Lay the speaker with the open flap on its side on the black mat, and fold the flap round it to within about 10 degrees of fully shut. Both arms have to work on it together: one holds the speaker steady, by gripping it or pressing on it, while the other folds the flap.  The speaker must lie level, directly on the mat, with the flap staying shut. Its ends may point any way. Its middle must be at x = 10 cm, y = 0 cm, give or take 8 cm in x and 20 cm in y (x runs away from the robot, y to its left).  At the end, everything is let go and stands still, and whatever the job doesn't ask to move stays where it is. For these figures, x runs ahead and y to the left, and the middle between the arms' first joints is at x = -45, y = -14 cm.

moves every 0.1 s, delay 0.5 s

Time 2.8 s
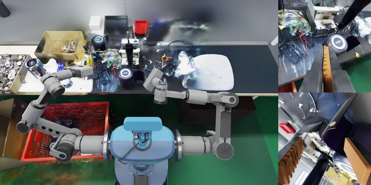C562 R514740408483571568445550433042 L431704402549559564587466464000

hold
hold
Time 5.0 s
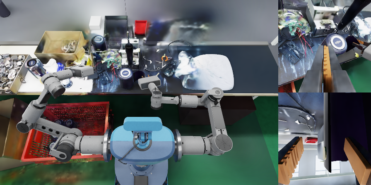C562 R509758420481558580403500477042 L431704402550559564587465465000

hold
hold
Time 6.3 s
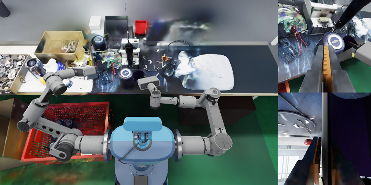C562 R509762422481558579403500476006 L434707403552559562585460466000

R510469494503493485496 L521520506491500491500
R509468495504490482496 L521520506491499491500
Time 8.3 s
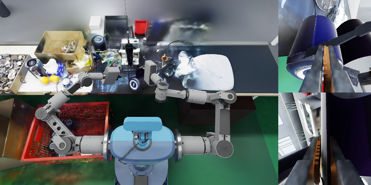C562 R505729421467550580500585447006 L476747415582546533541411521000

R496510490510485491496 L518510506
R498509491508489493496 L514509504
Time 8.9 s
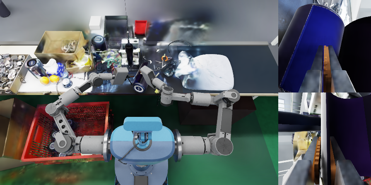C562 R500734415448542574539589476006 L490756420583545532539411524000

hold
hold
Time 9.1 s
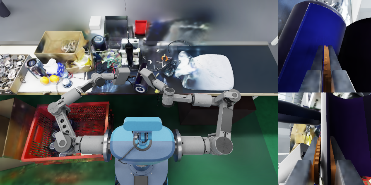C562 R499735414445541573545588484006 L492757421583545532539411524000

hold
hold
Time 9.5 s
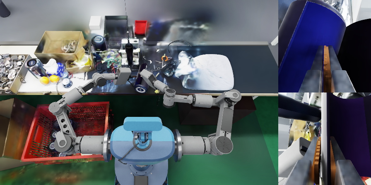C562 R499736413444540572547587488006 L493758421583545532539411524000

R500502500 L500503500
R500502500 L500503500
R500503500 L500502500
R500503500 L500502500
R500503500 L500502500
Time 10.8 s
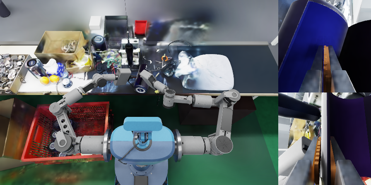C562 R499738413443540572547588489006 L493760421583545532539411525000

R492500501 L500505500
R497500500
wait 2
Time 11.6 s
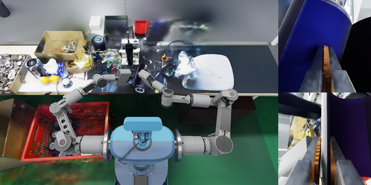C562 R496738413443540572547587489006 L493761421583545532539411524000

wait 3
L500501500
hold
hold
R501503500500500500540
R501506500500500500540
R501513500500500500540
R501517500500500500524
R503519501500500500508
R503520501
R509513499499500497500
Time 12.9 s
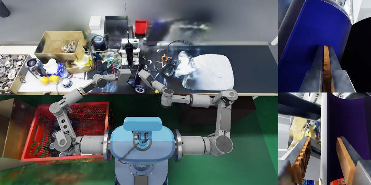C562 R496738414443540572547587489035 L493762421583545532539411524000

R515506497498500495500
R525499495498500492500
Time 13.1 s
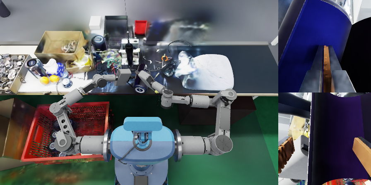C562 R496741413443540572548587489064 L493762421583545532539411524000

R533496493498500489500
R535498493498500488500
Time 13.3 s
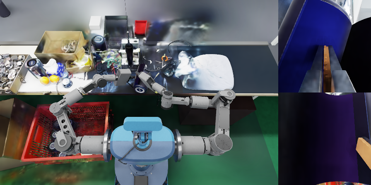C562 R497745414444539573548587490068 L493762421583545532539411524000

R536503493497501488500 L501501500
R534511494497501489500
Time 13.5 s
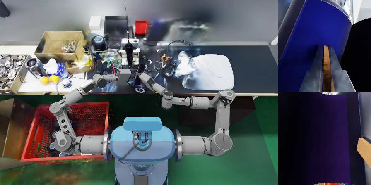C562 R499746413444541572549587489070 L493762421583545532539411524000

R532516494497500489500
R528523495497500488500
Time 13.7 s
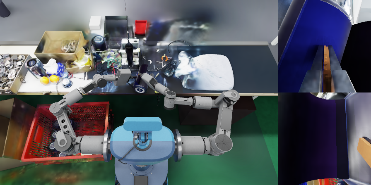C562 R505746412447546571555583488070 L493762421583545532539411524000

R524527496498501489500
R516528496498501490500
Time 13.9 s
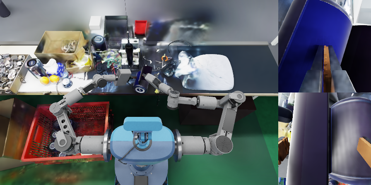C562 R510747411450550571561578487070 L493762421583545532539411524000

R511528497497500490500
R504525498498500493500
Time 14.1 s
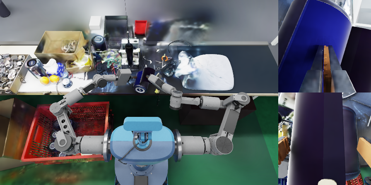C562 R519750409456558569569571484070 L493762421583545532539411524000

R500521499499500495500
R499514500499499497500 L500501499
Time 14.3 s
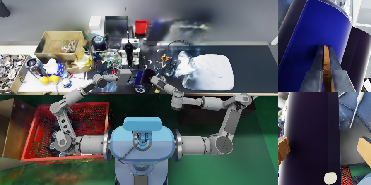C562 R525755408462562568575564483070 L493762421583545532539411524000

R499509500499500498500
R499504500
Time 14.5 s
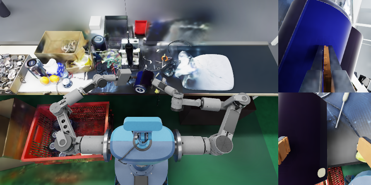C562 R528759407466565568578560481070 L493762421583545532539411524000

hold
hold
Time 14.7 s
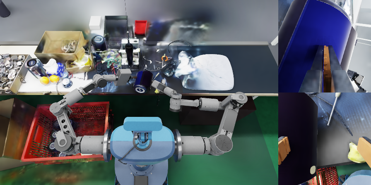C562 R529766407470569566582554481070 L493762421583545532539411524000

hold
R500501500
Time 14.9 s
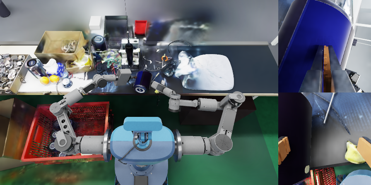C562 R529769407472570566583552480070 L493762421583545532539411524000

R499502500
R499503500
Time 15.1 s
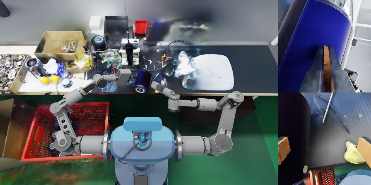C562 R529769407472570565584551480070 L493762421583545532538411524000

R499503500 L500500500
R499502500
hold
R500502500 L500500500
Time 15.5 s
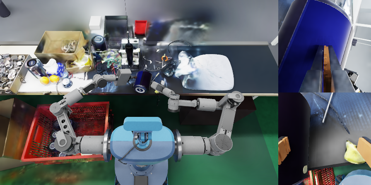C562 R529769407472570566584551480070 L493762421583545532538411524000

R500502500
R499502500
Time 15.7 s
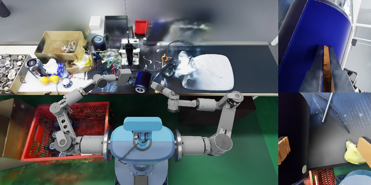C562 R528770407472570566584551480070 L493762421583545532538411524000

R499502500
R500500500
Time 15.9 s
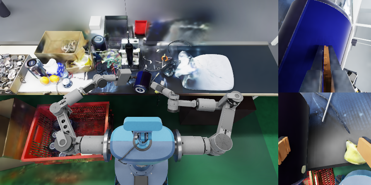C562 R528770407473570566584551480070 L493762421583545532538411524000

R500500500
hold
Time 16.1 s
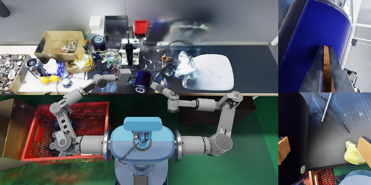C562 R528771407473570566584551480070 L493762421583545532538411524000

hold
R504496499 L497492499
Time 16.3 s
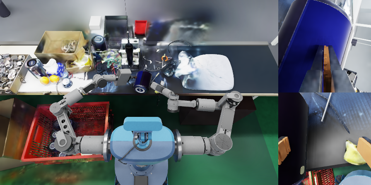C562 R528771407473570566584551480069 L493762421583545532539411524000

R508492498 L494485498
R512479497 L482477493
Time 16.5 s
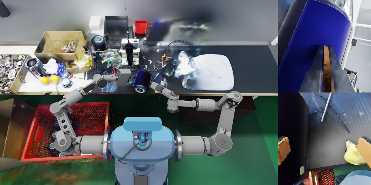C562 R528771407473570566583551480069 L493762421583545532539411524000

R513468495 L471472489
R509457495 L460472486
R505450494 L454475483
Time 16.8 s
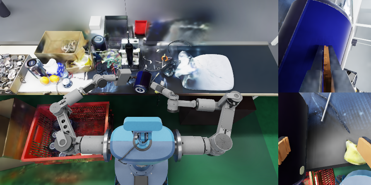C562 R528771407473570566583551480069 L493761421583545532539411524000

R503461496 L462482487
R501473498 L473487491
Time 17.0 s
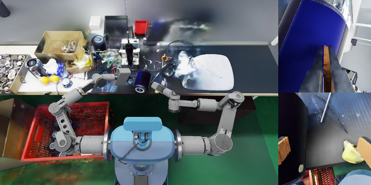C562 R530768406472570565584551480069 L491758420583545532539411524000

R500487498 L487493495
R501496499 L496498499
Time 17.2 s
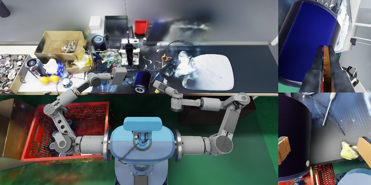C562 R532761404472571565584551480069 L484752418583545532539411524000

R501501500
hold
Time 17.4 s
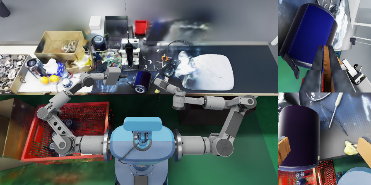C562 R533751403472570565583552481069 L475747414583545532539411524000

hold
hold
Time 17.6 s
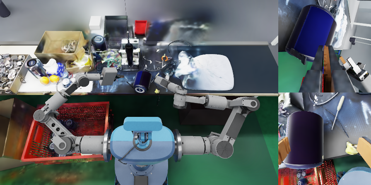C562 R533747403472570565583552480069 L471746413583545532539411524000

hold
L500499500500500500540
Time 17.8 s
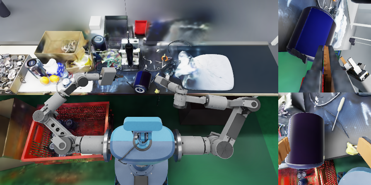C562 R533746403472570566583552480069 L470745413583545532539411524000

L499499500500500500540
L500500500500500500540
L500500500500500500528
L500500500500500500512
hold
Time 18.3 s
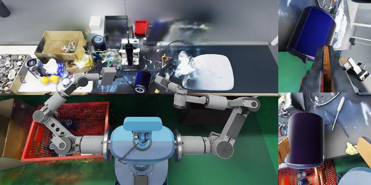C562 R533746403472570566583552480069 L470745413583545532539411524011

hold
hold
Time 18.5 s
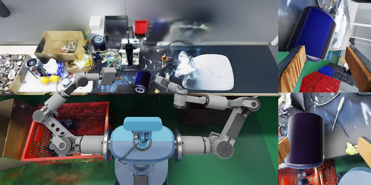C562 R533746403472570566583552480069 L470745413583545532539411524048

hold
hold
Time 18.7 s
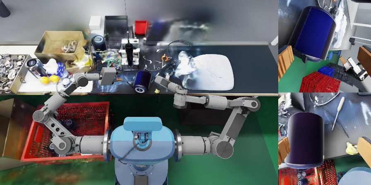C562 R533746403472570566583552480069 L470745413583545532539411524066

hold
hold
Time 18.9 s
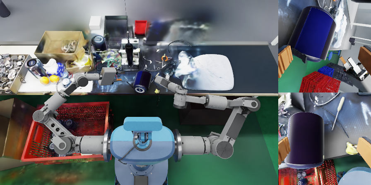C562 R533746403472570566583552480069 L470745413583545532539411524068

hold
hold
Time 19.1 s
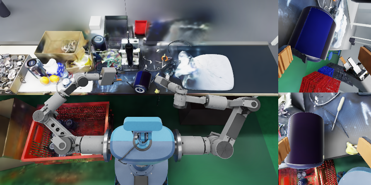C562 R533746403472570566583552480069 L470745413583545532539411524068

hold
hold
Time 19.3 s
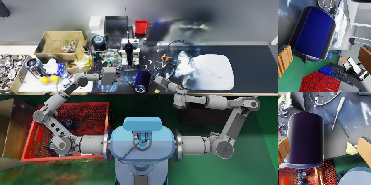C562 R533746403472570566583552480069 L470745413583545532539411524068

hold
hold
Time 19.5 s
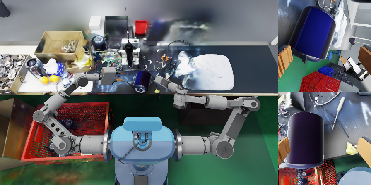C562 R533746403472570566583552480069 L470745413583545532539411524068

hold
hold
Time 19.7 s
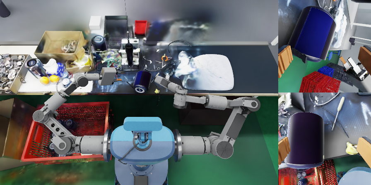C562 R533746403472570566583552480069 L470745413583545532539411524068

hold
hold
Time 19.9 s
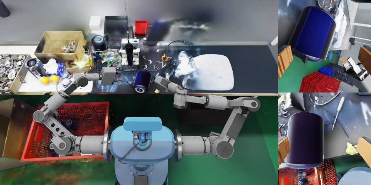C562 R533746403472570566583552480069 L470745413583545532539411524068

done
